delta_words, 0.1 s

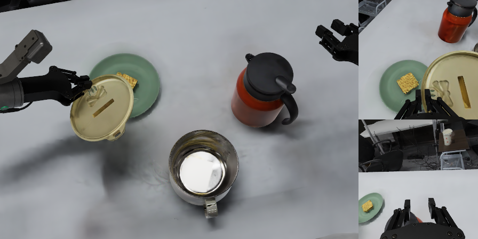R 273 573 402, -51 28 81, 86 21 47, 32. L -194 707 363, 76 52 40, 51 -10 -85, 7. Camera 870, 0 93 37, 100 0 0

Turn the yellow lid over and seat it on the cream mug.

R left 25 near 8 tipnear 3 ccw 1 tipleft 5 close 1 L right 2 down 2 near 6 tipnear 4 ccw 3 tipright 3 close 7
